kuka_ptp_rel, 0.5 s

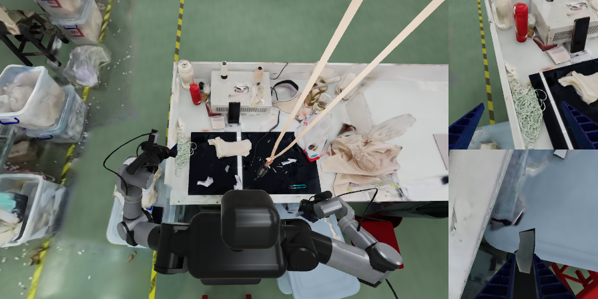R joints 45 -81 -8 -125 -72 55 -10, 103 -408 7, -1 5 -100, -89 -46 -1, 25. L joints -14 47 29 -131 59 87 83, 439 323 280, 78 -21 -59, -25 -97 1, 103. Camera 65 49 1215, 34 -2 -94, -1 -100 1

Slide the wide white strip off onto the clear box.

R: PTP_REL {A1 -0.72, A2 1.16, A3 0.36, A4 0.19, A5 0.68, A6 0.89, A7 -0.33}
R: GRIP(45.6)
